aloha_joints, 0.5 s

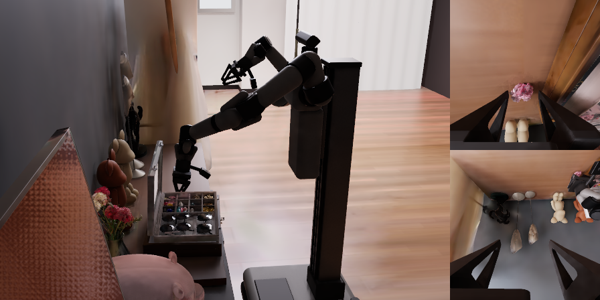R joints 46 72 123 -141 12 -67 -76, 280 -253 399, 78 0 -62, 2 100 2, 89. L joints -62 16 -80 -64 -53 -35 -53, 487 65 31, 17 12 -98, -2 99 12, 55. Camera 482 1800 838, -9 -93 -34, -100 10 0
[-1.085, 0.277, -1.389, -1.110, -0.934, -0.611, -0.931, 0.61, 0.810, 1.250, 2.145, -2.459, 0.218, -1.168, -1.330, 0.99]

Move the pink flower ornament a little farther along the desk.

[-1.063, 0.259, -1.381, -1.078, -0.961, -0.613, -0.905, 0.62, 0.810, 1.250, 2.145, -2.459, 0.218, -1.168, -1.330, 0.99]
